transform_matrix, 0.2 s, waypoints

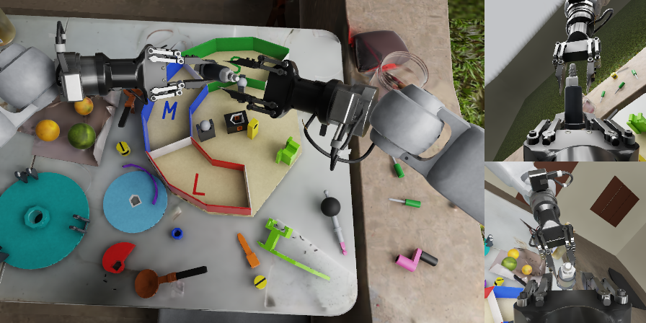R 507 14 310, 39 89 -25, 80 -19 57, 42. L 529 43 287, 22 -95 -23, -73 -1 -68, 28. Camera 122 -27 896, 37 1 -93, 4 -100 0
right matrix: -0.457 0.801 0.387 0.507 0.417 -0.191 0.888 0.014 0.786 0.567 -0.247 0.310; gripper: 0.042
left matrix: -0.646 -0.729 0.224 0.529 -0.319 -0.008 -0.948 0.043 0.693 -0.684 -0.228 0.287; gripper: 0.028

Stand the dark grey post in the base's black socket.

right matrix: -0.455 0.800 0.392 0.511 0.426 -0.191 0.884 0.020 0.782 0.569 -0.254 0.306; gripper: 0.041
left matrix: -0.647 -0.729 0.225 0.530 -0.320 -0.008 -0.947 0.042 0.692 -0.685 -0.228 0.286; gripper: 0.000
